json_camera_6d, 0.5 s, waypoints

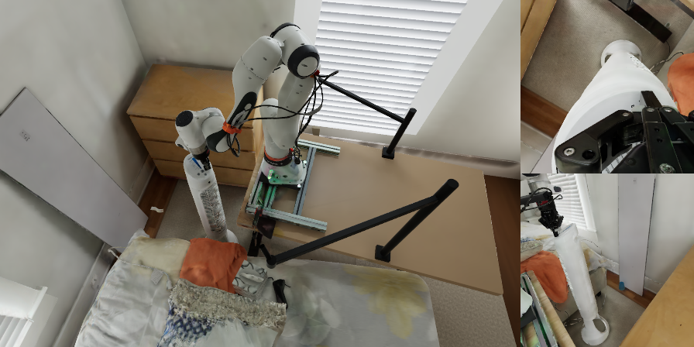R -235 -31 1341, 9 48 87, 36 80 -48, 0. Camera 2065, 0 -57 -82
{"arm": {"position": [-0.235, -0.031, 1.341], "rotation": [0.929, -0.357, 0.096, 0.357, 0.801, -0.481], "gripper": 0.000}}

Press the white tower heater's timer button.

{"arm": {"position": [-0.227, -0.059, 1.277], "rotation": [0.931, -0.349, 0.105, 0.355, 0.801, -0.482], "gripper": 0.040}}
